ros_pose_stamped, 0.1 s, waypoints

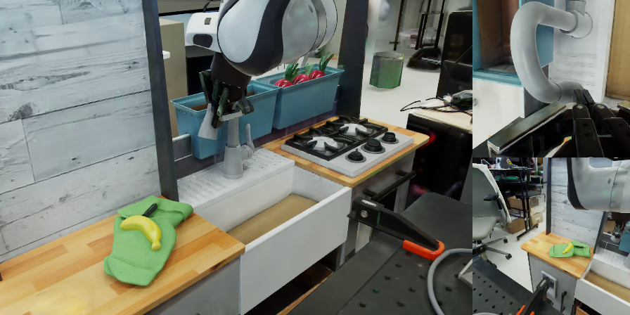R 731 -219 167, 42 -8 -91, -91 -1 -42, 0. Camera 150 290 459, 65 -62 -43, -69 -72 0
pose: {position: {x: 0.7311, y: -0.2194, z: 0.1668}, orientation: {x: -0.687, y: 0.693, z: -0.180, w: 0.122}}
gripper: {position: 0.0000}

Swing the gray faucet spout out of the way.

pose: {position: {x: 0.6847, y: -0.2296, z: 0.1828}, orientation: {x: -0.689, y: 0.694, z: -0.175, w: 0.114}}
gripper: {position: 0.0404}
